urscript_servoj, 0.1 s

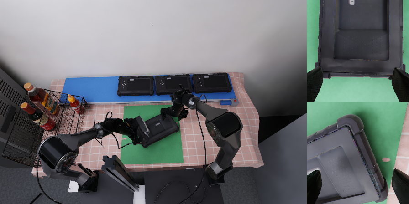R joints 24 102 -63 10 52 19, 288 -120 71, -3 16 -99, 1 -99 -16, 83. L joints -40 87 -40 -32 26 51, 211 60 73, 17 -37 -91, -91 -41 0, 83. Camera -140 -20 965, 51 -1 -86, -5 -100 -2
servoj([0.4257, 1.7800, -1.1046, 0.1749, 0.9109, 0.3262]) # right
rq_move(43) # right
servoj([-0.7016, 1.5132, -0.7005, -0.5558, 0.4617, 0.8909]) # left
rq_move(42) # left

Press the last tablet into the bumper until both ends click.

servoj([0.5087, 1.7618, -1.1049, 0.0620, 0.8980, 0.7012]) # right
rq_move(40) # right
servoj([-0.7510, 1.5637, -0.7967, -0.3628, 0.5401, 0.6685]) # left
rq_move(40) # left
